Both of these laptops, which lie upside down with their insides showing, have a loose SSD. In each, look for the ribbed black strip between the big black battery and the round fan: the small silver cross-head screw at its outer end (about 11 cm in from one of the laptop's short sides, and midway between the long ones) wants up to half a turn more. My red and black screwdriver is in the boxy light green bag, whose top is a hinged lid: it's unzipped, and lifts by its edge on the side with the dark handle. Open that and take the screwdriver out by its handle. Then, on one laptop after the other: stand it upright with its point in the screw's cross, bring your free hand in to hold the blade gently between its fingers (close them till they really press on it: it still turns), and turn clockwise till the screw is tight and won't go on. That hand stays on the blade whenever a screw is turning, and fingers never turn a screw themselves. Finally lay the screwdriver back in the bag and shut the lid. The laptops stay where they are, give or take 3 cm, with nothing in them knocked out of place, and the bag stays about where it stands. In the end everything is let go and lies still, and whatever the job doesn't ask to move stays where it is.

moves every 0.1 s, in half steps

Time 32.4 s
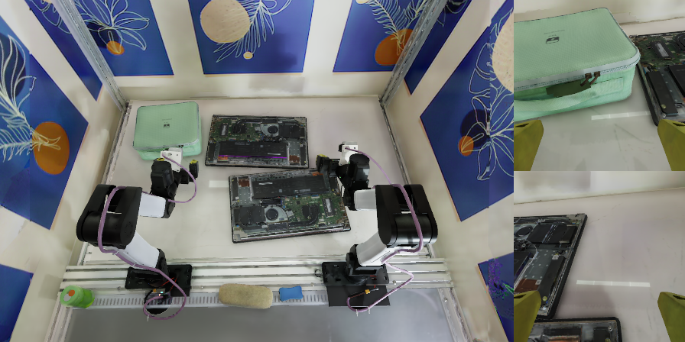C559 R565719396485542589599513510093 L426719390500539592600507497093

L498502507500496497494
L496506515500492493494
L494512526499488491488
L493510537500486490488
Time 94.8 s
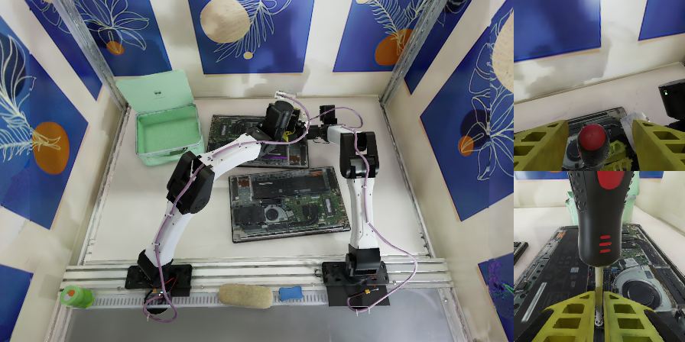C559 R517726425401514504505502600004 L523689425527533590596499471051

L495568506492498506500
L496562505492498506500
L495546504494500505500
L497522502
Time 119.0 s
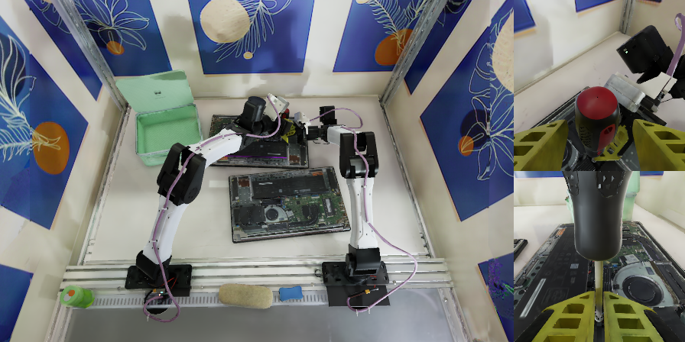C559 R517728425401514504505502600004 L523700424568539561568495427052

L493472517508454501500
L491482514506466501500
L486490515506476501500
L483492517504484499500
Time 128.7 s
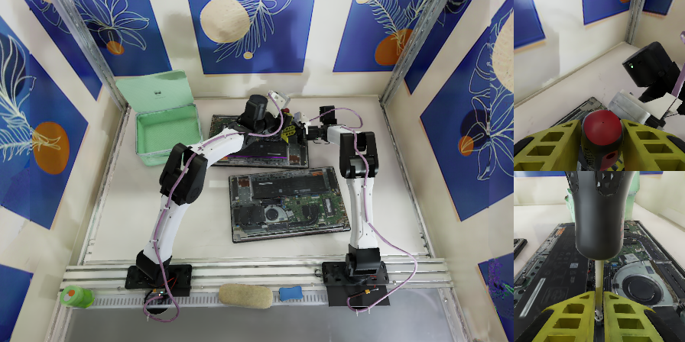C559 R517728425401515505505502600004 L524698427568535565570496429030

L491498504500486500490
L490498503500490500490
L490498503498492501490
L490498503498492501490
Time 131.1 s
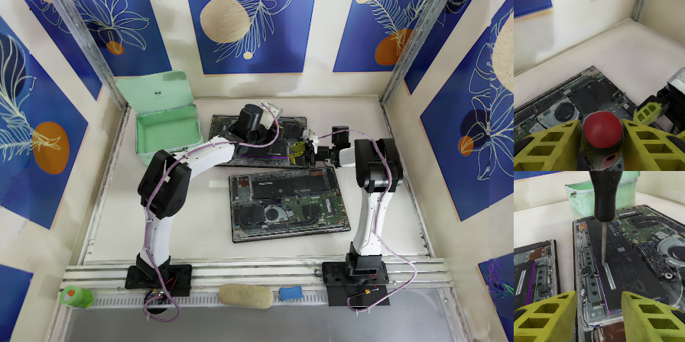C559 R524724401405523520523514596033 L514698410559548565575495434030

R492438466522518494500 L503378436526512478490
R491440464522518494500 L502380439526512478490
R491442464522520494500 L502384439526512478490
R491444464522520494500 L501392437525512480490
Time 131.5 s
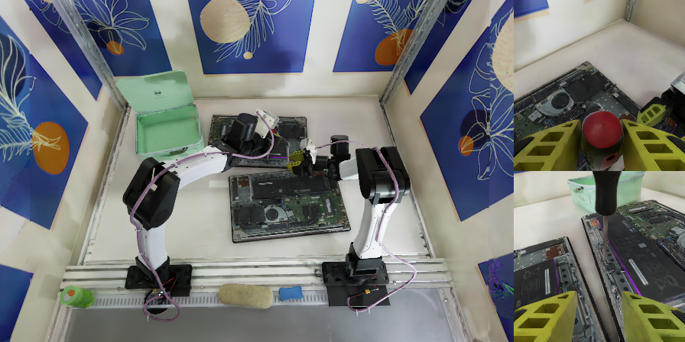C559 R522723389407527524529513595033 L511696400561546564574495433030

R492444466521520495500 L501396437525512480490
R491444460521522495500 L499398431525512480490
R490444453520524493500 L497400425525512480490
R490446445520524493500 L496400419524512478490
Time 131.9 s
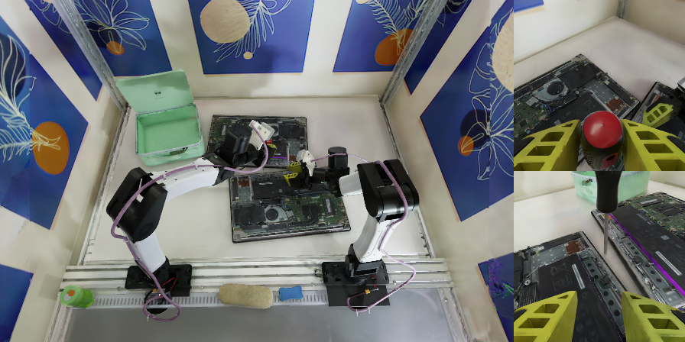C559 R519722377410533529534512593033 L507695389563545564573496431030

R495446476522522496500 L504400445522510479490
R497450480520522497500 L503402446522510479490
R497452472519526499500 L500408443522510479490
R492452449518526497500 L492418424520510480490
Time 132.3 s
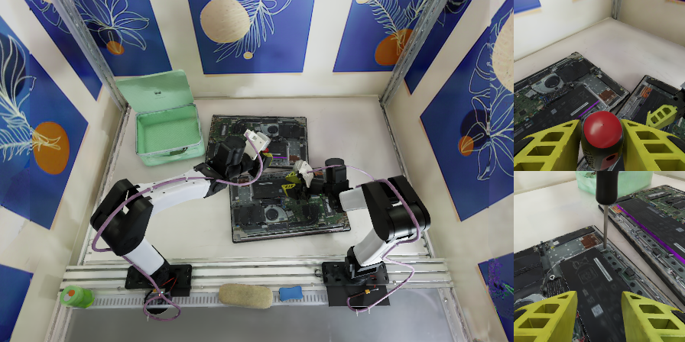C559 R517722366413537533539510591033 L504694379564544563571497430030

R494448472520522500500 L502414442519510479490
R499448486520524500500 L504410450519510479490
R502458486516526501500 L503412453519508479490
R500464466512526499500 L496422441517508480490
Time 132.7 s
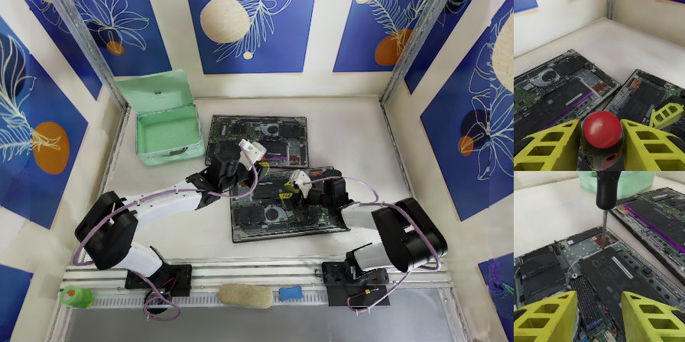C559 R515719357416539538543505590033 L501693371565542563570497429030

R497464458510524500500 L497424435517510480490
R501468460507528500500 L497430435517510480490
R505474466504530499500 L496434441517510480490
R508480474504532499500 L498440447516508481490
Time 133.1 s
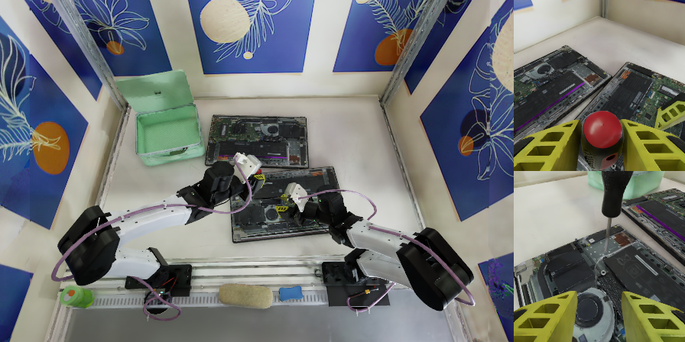C559 R512717346418541541545502589033 L498694360567541562569498427030

R513484491503530500500 L503436460515508479490
R516488508504528502500 L509442479515506479490
R517484520505524506500 L512448489515506479490
R514480522507520510500 L515454494515506479490
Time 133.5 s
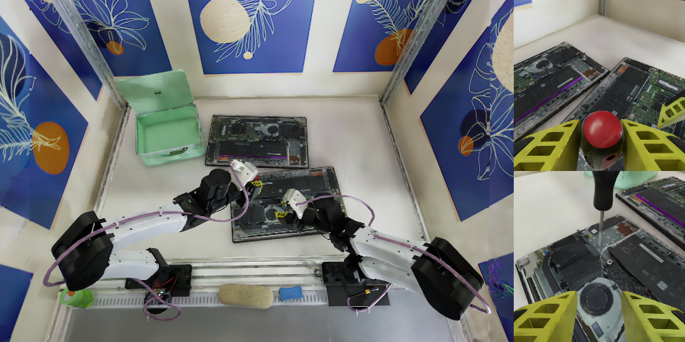C559 R513719343423545544550502586033 L496696357567541562569498428030

R508472521510516510500 L518452494515508479490
R504468519511514512500 L521450495515508479490
R501466519512512513500 L521452495513508481490
R501466519512512513500 L522458494511508482490
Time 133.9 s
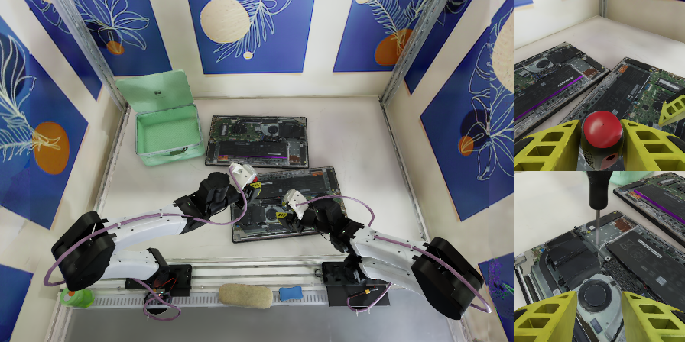C559 R514720343424547545552502586033 L496697356567539563569498428030

R501466519512512513500 L524460495513508483490
R501462519512512513500 L524458495513508483490
R500462520511512515500 L522452496511508485490
R501462522512512516500 L520448497511508485490
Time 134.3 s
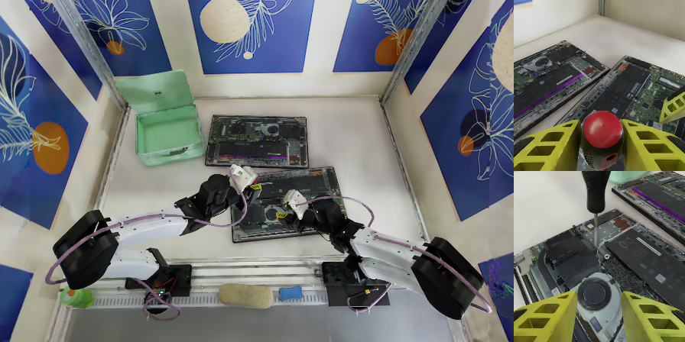C559 R514720343425547546553502585033 L496699356567539563569498428030

R500462517512510513500 L522446499511508485490
R497462517512506513500 L523446498511508485490
R495466514511504512500 L520450497511508485490
R496478508507502507500 L518456497508508487490
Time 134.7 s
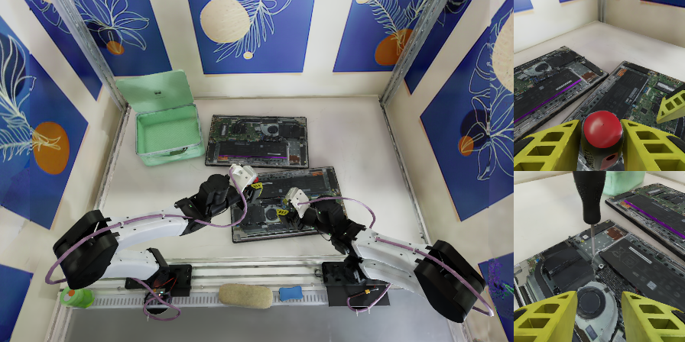C559 R514717345424541551556501583033 L497697356569535564569498427030

R498490504 L513462498507506490490
R498496501 L510470497504506492490
L507474500504504495490
L506478501504502495490
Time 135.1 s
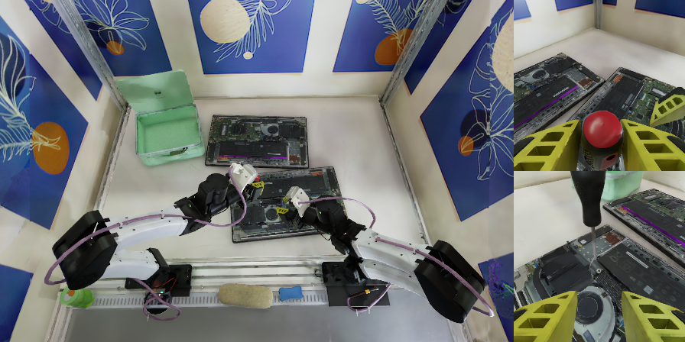C559 R514716345424539552557501582033 L498694356571532563567497426030

L503486500
hold
hold
hold
L500504503498486501490
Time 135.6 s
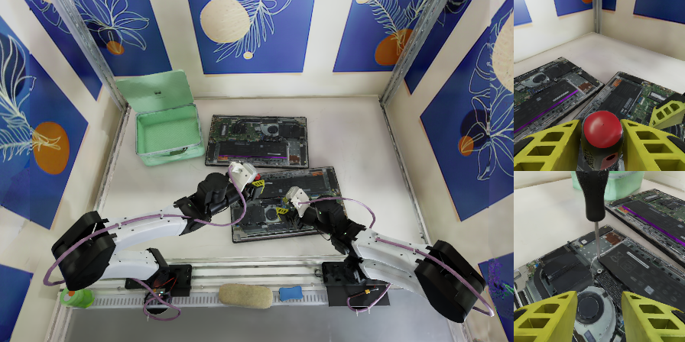C559 R514716345424539552556501583033 L499692356572530563567497425030

L500504503496470501490
L498506507496456501490
L489512518494444502490
L477526526491436504490
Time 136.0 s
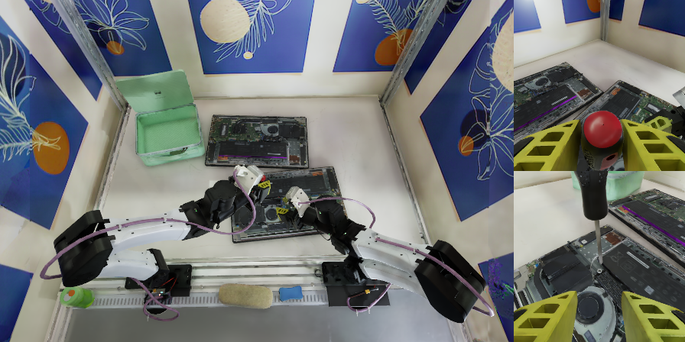C559 R514716345424539552556501583033 L503688353565527571575494434030

L471538531489432508490
L467544529485432511490
L464544526487430512490
L462544523489446513490
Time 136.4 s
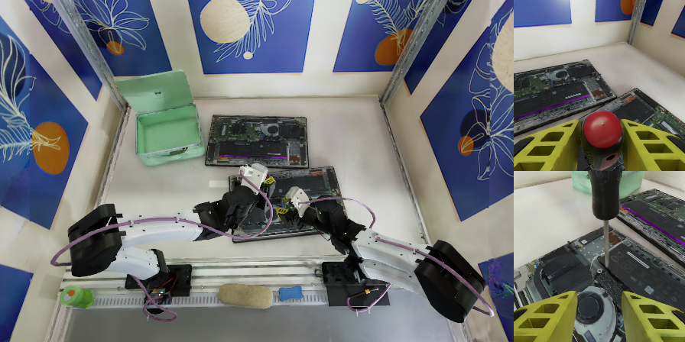C559 R514716345424539552556501583033 L505687355547528584588489454030

L460546517493460515490
L459548515496474518490
L467546512496480518490
L473546507494486519490
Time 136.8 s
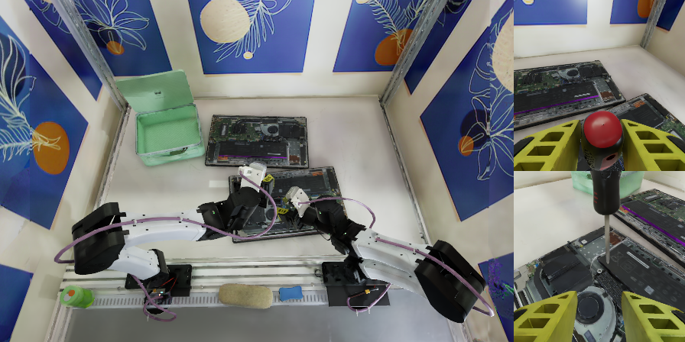C559 R514716345424539552556501583033 L502688357539529588592488463030

L475548506494488519490
L481542504495490516490
L485528503497494512490
L491514501498496507490
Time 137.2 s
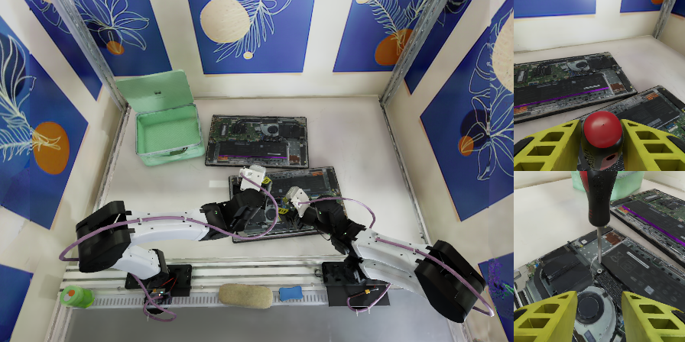C559 R514716345424539552556501583033 L500693357533533588594494467030

L496506501
hold
hold
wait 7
R496504505501492504500
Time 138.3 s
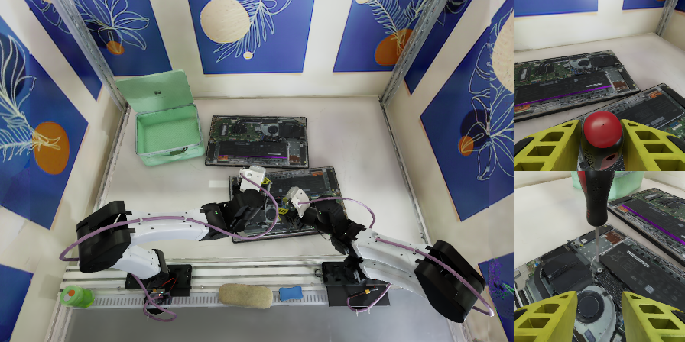C559 R514716345424540551556501583033 L500693357532534589595495468030

R490508510502484506500
R486504515505476511500
R479492512509470516500
R471474511516466523500
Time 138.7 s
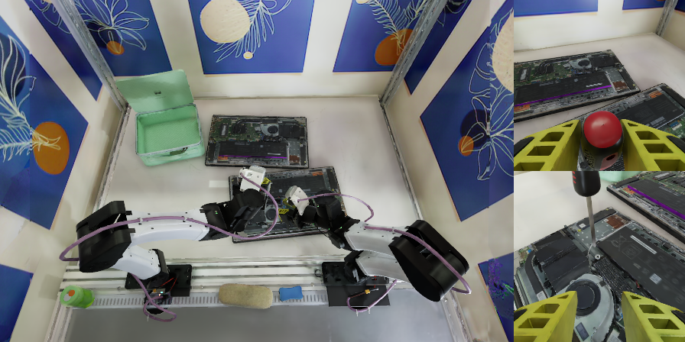C559 R514724347422545544552506585033 L500693357532534589595495468030

R465466510520464525500
R465464513522464524500
R466458517523464525500
R469458518524464527500
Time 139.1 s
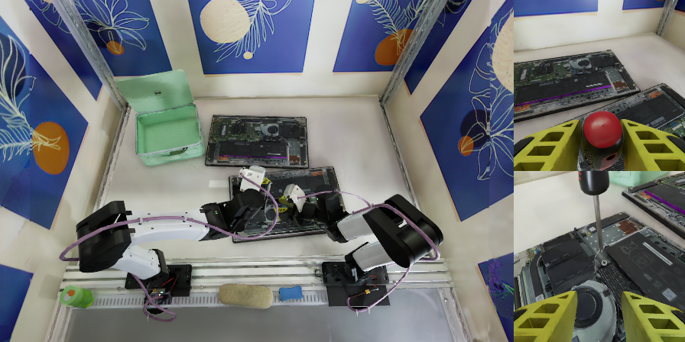C559 R511725349414539534540509591033 L500693357532534589595495468030

R472464516523464525500
R474470512522464524500
R475472510521464522500
R474478512521460522500
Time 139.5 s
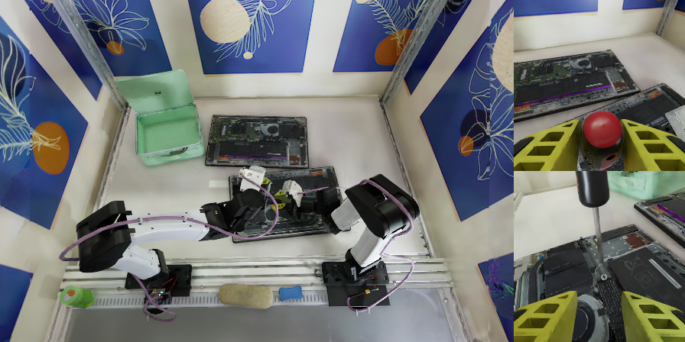C559 R508725352408531523527509596033 L500693357532534589595495468030

R477484512519458523500
R479488508518458521500
R487486499515468517500
R491486494513470515500
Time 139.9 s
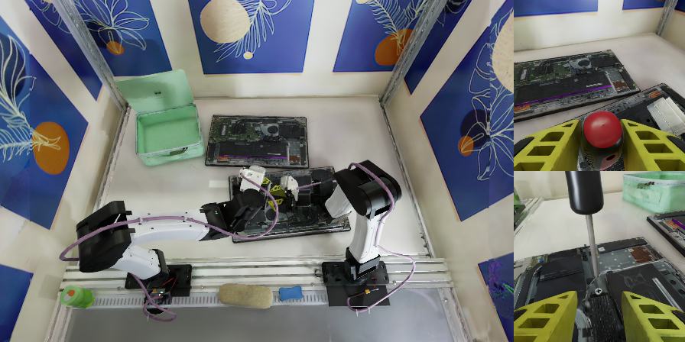C559 R504726355403524510512507599033 L500693357532534589595495468030

R493490493511472515500
R494498499509474513500
R496500501508474511500
R496500501508474511500
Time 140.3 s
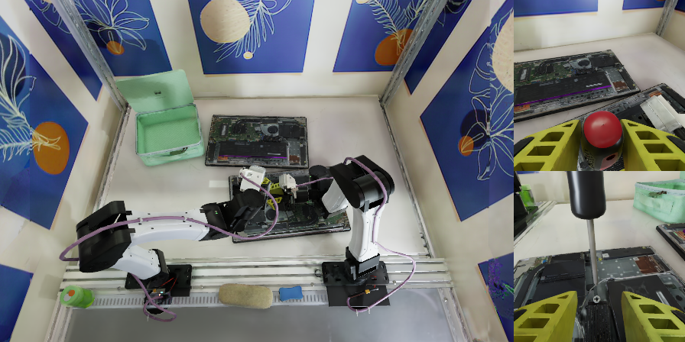C559 R502726357402519501502503600033 L500693357532534589595495468030

R498500497505478511500
R503506490500484507500
R508506484498488504500
R507500490501490504500
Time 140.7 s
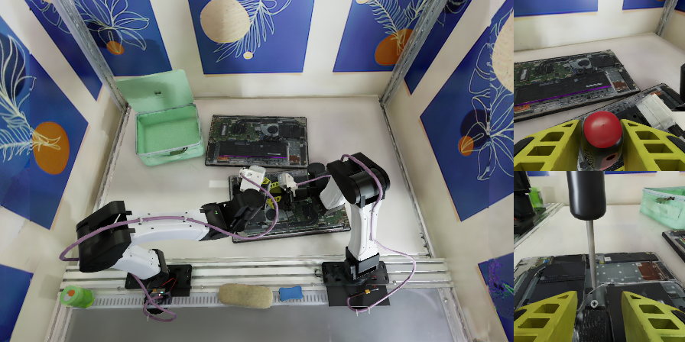C559 R501726357401516496496502600033 L500693357532534589595495468030

R509500491501492504500
R508500494500494503500
R506502495
R504502495
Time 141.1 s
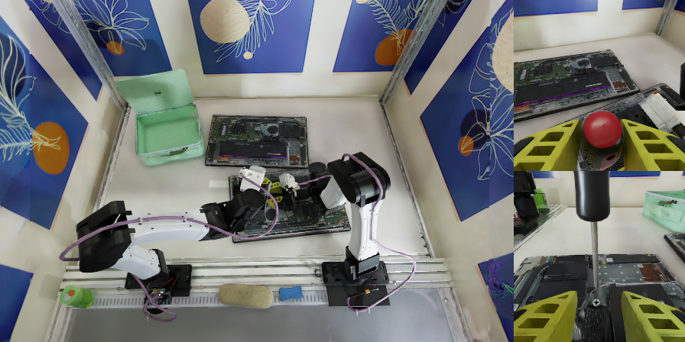C559 R502726356401515494494501600033 L500693357532534588595495468030

R502502496
R500504497
R500504500
R500504500
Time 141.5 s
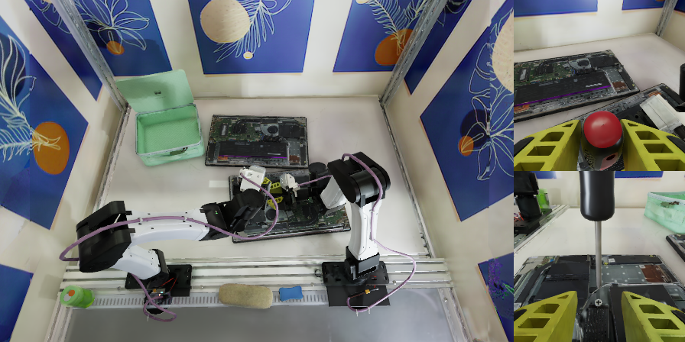C559 R502726356401515493493501600033 L500693357532534588595495468030

hold
hold
hold
hold
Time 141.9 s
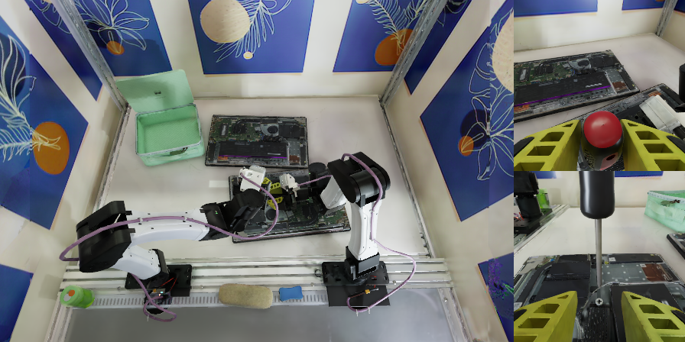C559 R502726356401515493493502600033 L500693357532534588595495468030

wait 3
L501504502
L504510502
L504516502
L506518501499498498490
L504518502
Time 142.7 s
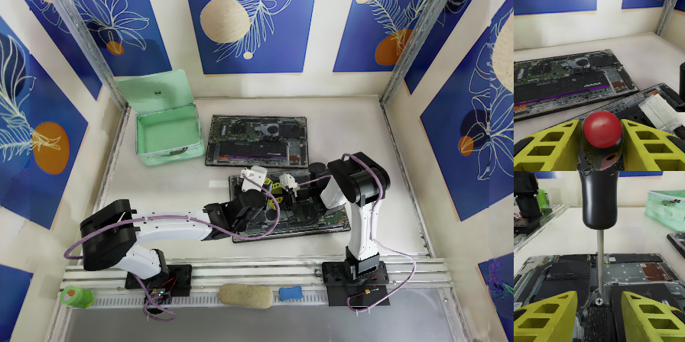C559 R502726356401515493493502600033 L501695358532534588595494468030

L504520502496498498490
L500514500
L497508500
L497504500
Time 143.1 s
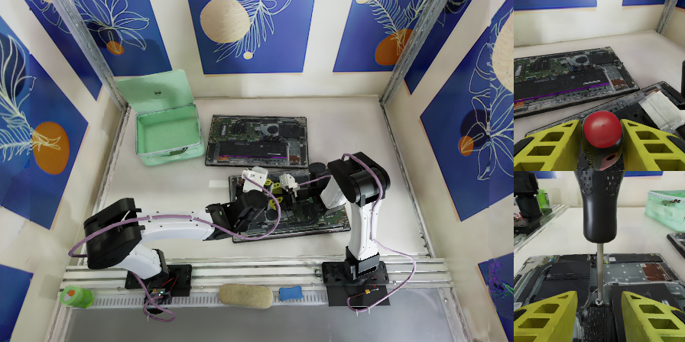C559 R502726356401515493493502600033 L501697358532535588595494468030

L497504500
L497504500
L499504498
L497504500
L499504498
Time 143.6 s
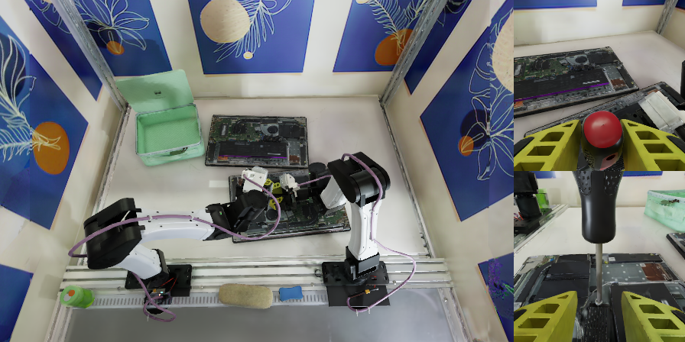C559 R502726356401515493493502600033 L502697358532535588595493469030

L497504500
L499504498
L497504500
L497504500
L497504500
L499504498
L499504498
hold
L497504500
L497504500
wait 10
L497502500501500502490
L497504500501500504490
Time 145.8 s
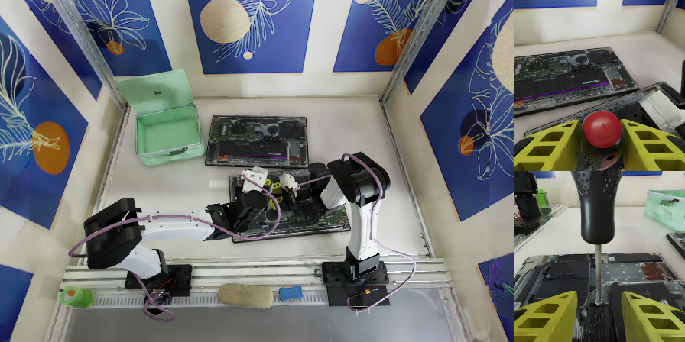C559 R502726356401515493493502600033 L501697358532535588595493469030

L497506500
L497504500
L497504500
L497504500
L496504501
L496504501
L496504501
L497504500
L497504500
L497504500
L496504501
L496504501
L497504500
L497504500
L497504500
L496504501
L497504500
L497504500
L497504500
L497504500
L497504500
L497504500
L496504501
L496504501
L497504500
L497504500
L497504500500500503490
L494504499499500506490
L496504498
L496504498
L497504500
